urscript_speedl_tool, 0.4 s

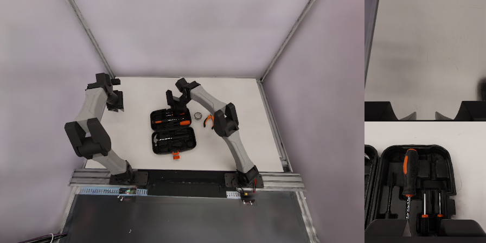R -31 802 515, -58 81 -12, -17 2 99, 9. L -362 715 478, -5 92 39, 99 0 12, 30. Camera 843, 0 87 49, 100 0 0

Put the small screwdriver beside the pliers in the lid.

speedl(in_tool([-0.001, -0.002, 0.001, 0.00, 0.00, 0.00]), a=5) # right
rq_move(255) # right
speedl(in_tool([0.000, 0.000, 0.000, 0.00, 0.00, 0.00]), a=5) # left
rq_move(151) # left
